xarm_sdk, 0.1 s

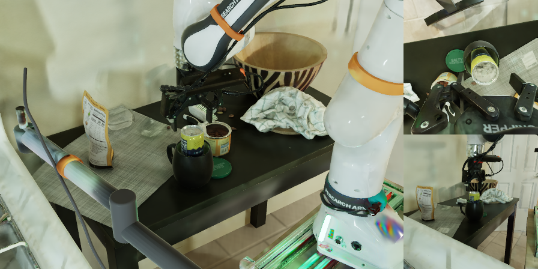R 394 102 170, 2 0 -100, 31 95 1, 88. Camera -423 842 855, 61 -58 -54, -69 -73 0
arm.set_servo_cartesian([394.1, 101.5, 169.9, 179.7, 1.2, 161.6])
arm.set_gripper_position(850)

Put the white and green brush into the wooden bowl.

arm.set_servo_cartesian([423.5, 71.1, 180.7, 180.2, -0.2, 164.7])
arm.set_gripper_position(849)
